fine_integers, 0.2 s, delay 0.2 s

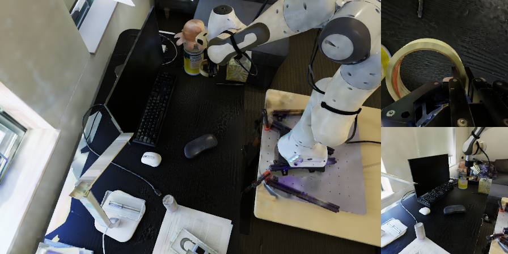R 440 -234 186, 3 3 -100, -36 93 2, 10. Camera 377 529 1102, 9 -45 -89, -98 -21 1
44028,-23350,18643,-5623,30501,378,1046

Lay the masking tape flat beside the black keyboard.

48923,-19719,17716,-5372,30935,64,0
